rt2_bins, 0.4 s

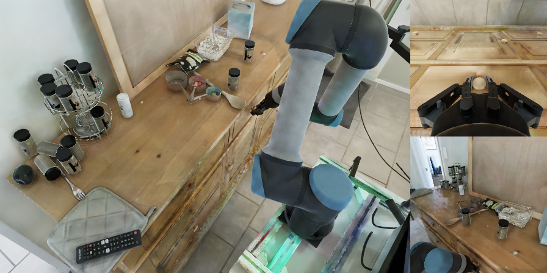R 447 -352 107, 54 9 -84, -16 99 0, 34. Camera 3 480 1054, 42 -46 -78, -73 -68 0

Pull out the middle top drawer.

0 109 125 127 128 128 128 254
